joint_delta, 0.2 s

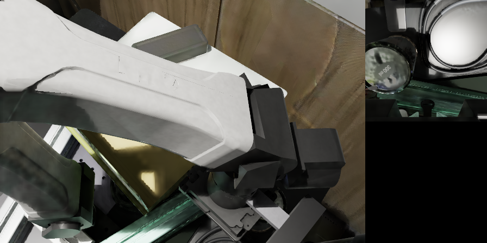R joints -47 84 49 -57 0 46, 152 -117 52, -2 2 -100, -100 6 2, 28. Camera 4 -207 586, 36 29 -89, 64 -77 1

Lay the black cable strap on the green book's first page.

R500504492514500500481
